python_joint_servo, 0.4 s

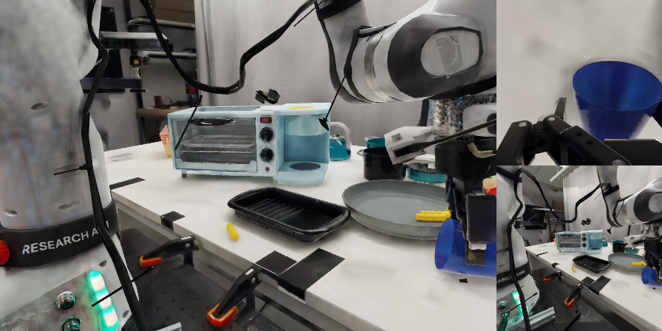R joints -31 19 -6 -136 -4 160 34, 423 -321 40, 3 -10 -99, 91 42 -1, 85. Camera -76 -405 286, 66 70 -26, 72 -69 -4
arm.servo_j([-0.537, 0.334, -0.098, -2.366, -0.078, 2.791, 0.585])
arm.gripper.move(0.085)

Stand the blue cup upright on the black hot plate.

arm.servo_j([-0.536, 0.364, -0.101, -2.349, -0.079, 2.820, 0.597])
arm.gripper.move(0.041)
